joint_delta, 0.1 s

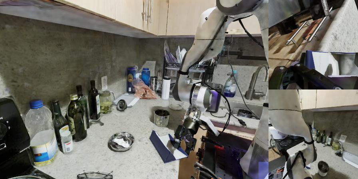R joints -6 21 -13 -157 77 124 -67, 286 57 25, 8 78 -62, 44 54 72, 87. Camera 220 578 485, 50 -81 -31, -85 -53 2

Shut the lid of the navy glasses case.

R539410506464489554592499
